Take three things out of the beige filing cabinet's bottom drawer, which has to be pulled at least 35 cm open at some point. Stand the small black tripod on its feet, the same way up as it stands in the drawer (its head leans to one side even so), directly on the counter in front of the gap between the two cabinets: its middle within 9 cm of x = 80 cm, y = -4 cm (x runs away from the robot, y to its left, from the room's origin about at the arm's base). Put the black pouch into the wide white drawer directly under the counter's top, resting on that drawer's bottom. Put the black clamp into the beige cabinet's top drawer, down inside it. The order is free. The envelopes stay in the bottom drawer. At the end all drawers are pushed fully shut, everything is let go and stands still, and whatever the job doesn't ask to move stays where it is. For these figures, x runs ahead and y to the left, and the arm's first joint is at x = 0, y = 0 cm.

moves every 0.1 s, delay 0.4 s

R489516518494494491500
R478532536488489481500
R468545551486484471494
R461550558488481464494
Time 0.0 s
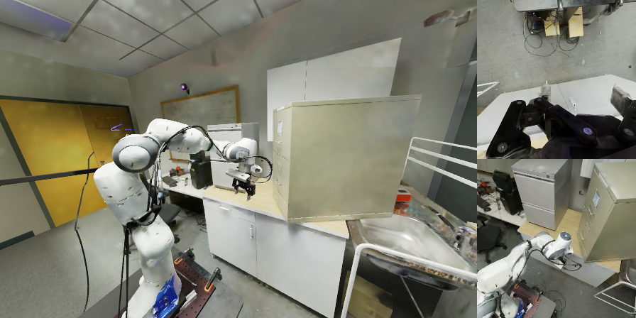C514 R501605426485599500424488563081e415515359

R462549556492481461492
R464546552495481460500
R466544550497481462494
R467543553498480464500
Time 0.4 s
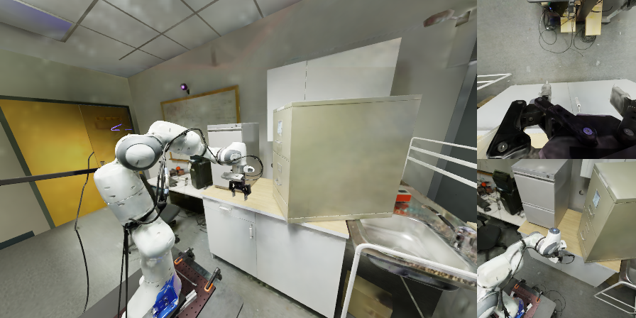C514 R496613436503599489417508555077e414515361

R468544556498477467493
R468546560498474470500
R469548563498469473494
R469549565497465475500
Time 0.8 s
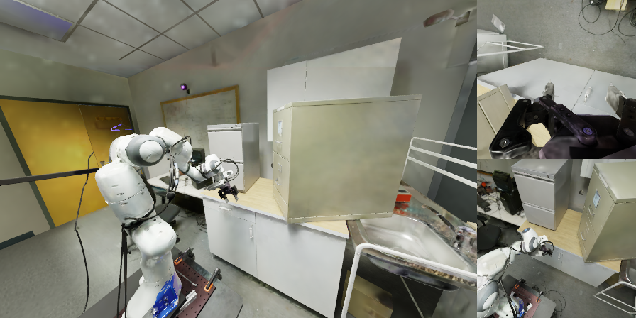C514 R485627453545588486419547535070e411515367

R470549566497462476494
R471548568496461477500
R470549570497459478494
R469550571498458480500
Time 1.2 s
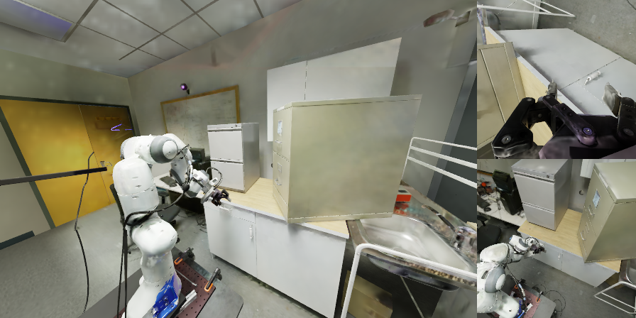C514 R475640469572569501431572511063e415518380

R468553572500457484494
R468556572501457489500
R469558570502458496500
R471560569503460502500
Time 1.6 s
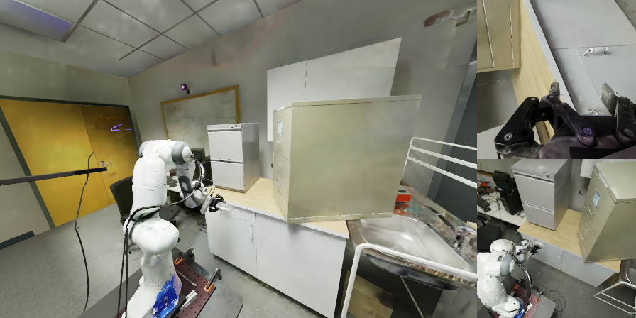C514 R465654487579552531451585481057e420525397

R480544550502473504500
R490528532501485504500
R497513517500494502500
R497503511500497502500
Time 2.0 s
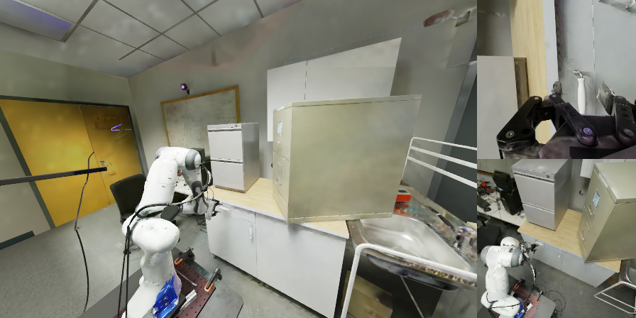C514 R455670506562544565474590465052e426535412

R498498508
R498498506
R499498504
R500499502
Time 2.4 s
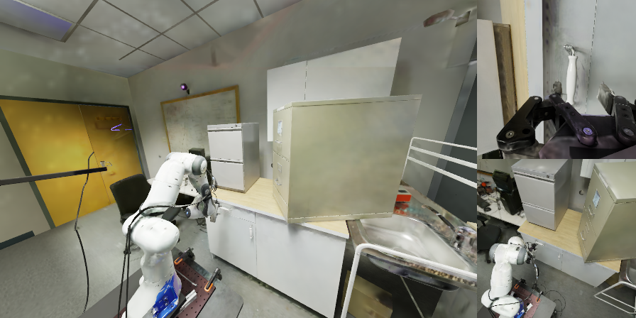C514 R452679515550545574478589461052e430543419

hold
hold
hold
hold
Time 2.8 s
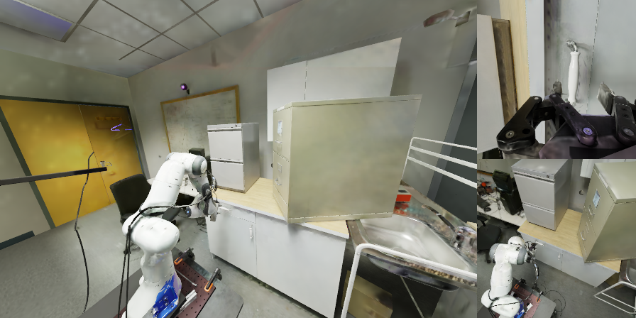C514 R451679517548545575478589461052e430543419

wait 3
R506505509
R513510519
R517514525
R518519528
R515521526
R513521525
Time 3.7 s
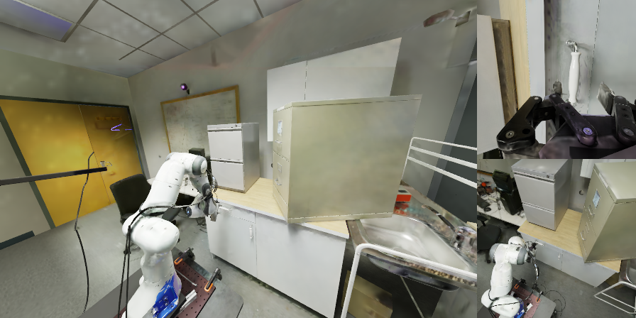C514 R452679517548545575477589461052e431544419

R507516518
R504512512
R501508507
R500505504
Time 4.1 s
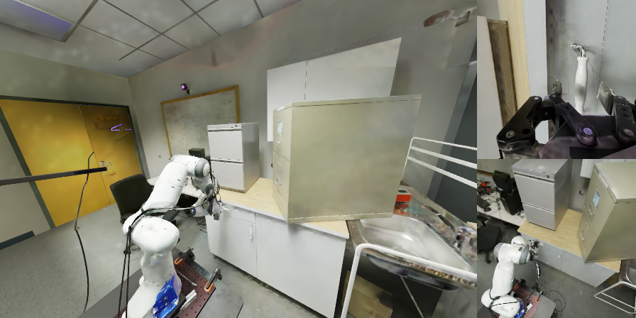C514 R457682524548545575476589462052e433548422

R500503503
R499503502
R500503502499499498460
R500503502500500499460
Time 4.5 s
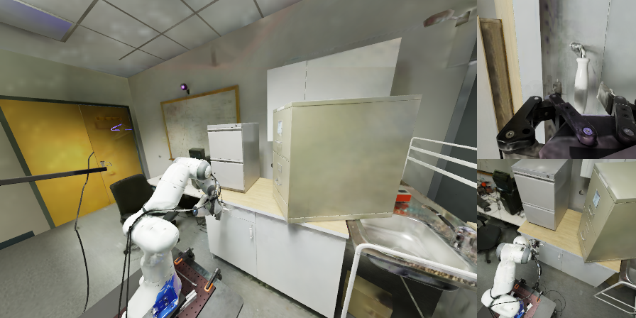C514 R458684527548545575476589462052e435552424

R500503502500500499460
R500501502500500500460e494501503
R500500502501500500469e493500503
R500499502501500500479
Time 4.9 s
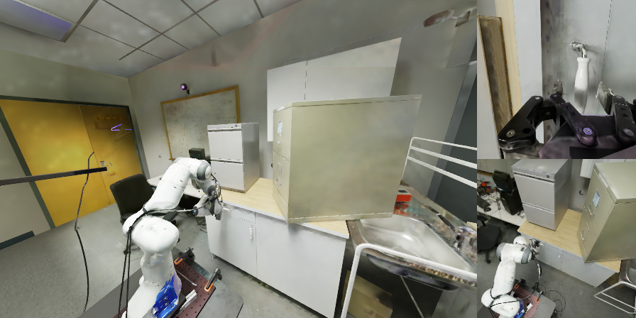C514 R458685527548545575477589461045e435552424

R493498490501501500488
R486498479501501500489
R475498459501501500489
R463498438
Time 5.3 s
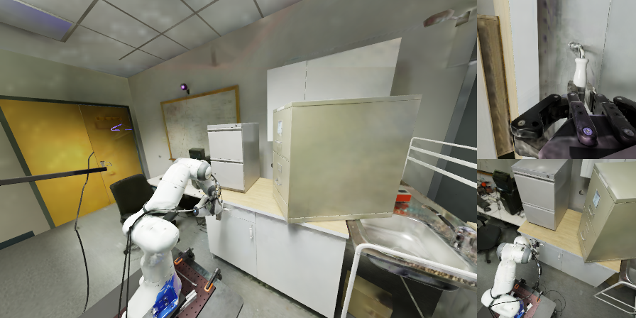C514 R459686528548545575478589460012e435553425

R452498418
R444498405
R439498397
R438498394498500502490
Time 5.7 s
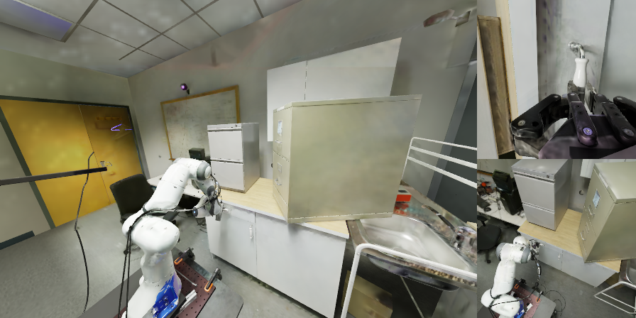C514 R458686526549544576478590462012e433552425

R441498400498499502490
R444498406498499502490
R452498420498499502490
R459498432498499502490
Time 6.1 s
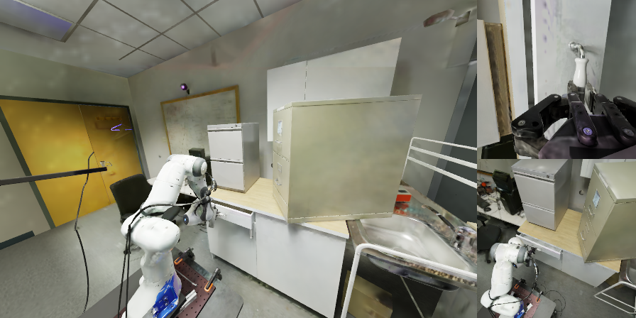C514 R447686507550542576479591463011e428546422

R470498451498499502490
R478498467
R487497481
R492497490
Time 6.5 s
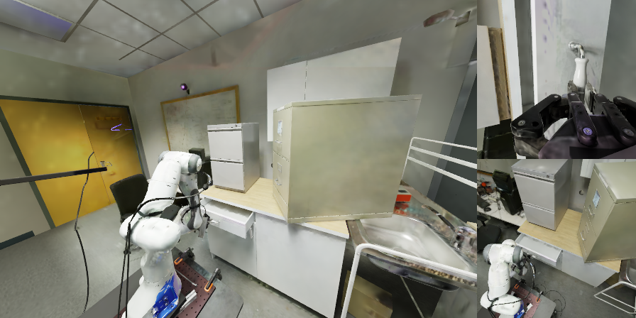C514 R435686486550543576479590463011e423541419

R492497491
R492497491
R492497491
R492497491
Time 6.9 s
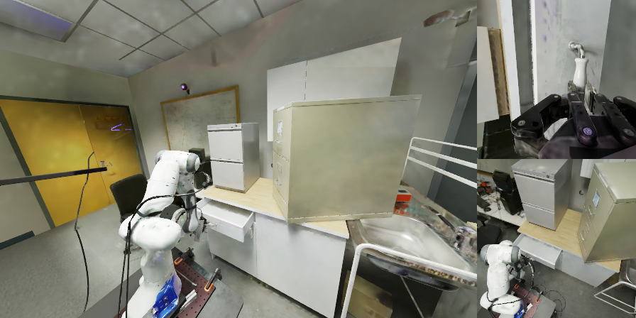C514 R431686480549543576479590462011e420540418

R492497491
R492497491
R492497491
R493497493
R495497495
R497497499
R498497502
R500497504
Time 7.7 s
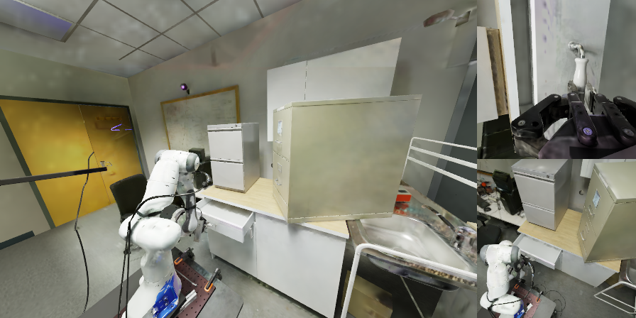C514 R430686478549545575478589461012e420539417

R500497505
R500497505
R500497505
R500497505
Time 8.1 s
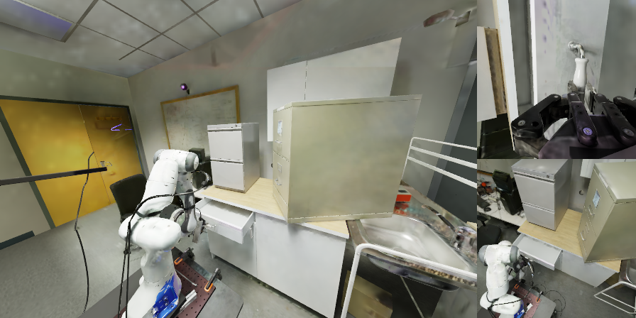C514 R429686476548546575477589460012e419538417

R500497505
R500497505
R500497505
R500498503501500500525
R500498502501500500525
R492491489501500500526
R491486473500502499518
R501481460497510497509
R509475457496518495500
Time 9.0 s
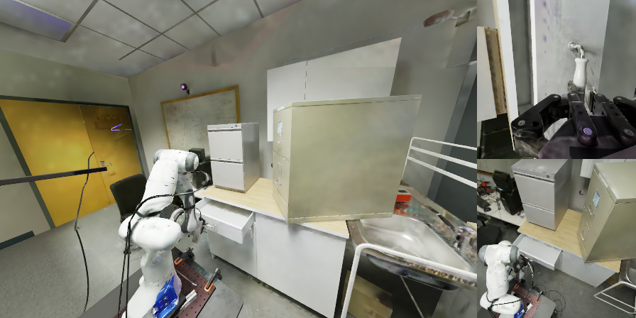C514 R428686477548545575478589460016e419538416

R530462464492527496500
R547453473488533497500
R565446483485536500500
R577441490484536503500
